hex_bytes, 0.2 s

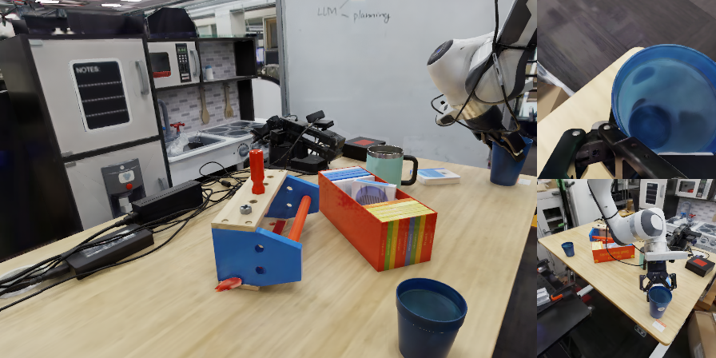R 611 279 834, 65 75 6, 9 -1 -100, 77. Camera 360, -2 36 93, 100 5 0

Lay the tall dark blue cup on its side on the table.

87D80A75380B78B7E7930
